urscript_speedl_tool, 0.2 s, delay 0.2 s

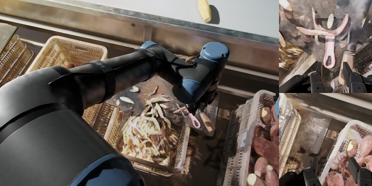R 501 567 278, -1 94 34, 100 0 4, 53. L 233 693 284, 8 98 -16, 91 0 42, 36. Camera 1053, -1 88 47, 100 1 0

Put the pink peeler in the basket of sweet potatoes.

speedl(in_tool([0.000, 0.000, 0.000, 0.00, 0.00, 0.00]), a=5) # right
rq_move(100) # right
speedl(in_tool([0.012, -0.005, 0.112, 0.00, 0.00, 0.00]), a=5) # left
rq_move(147) # left
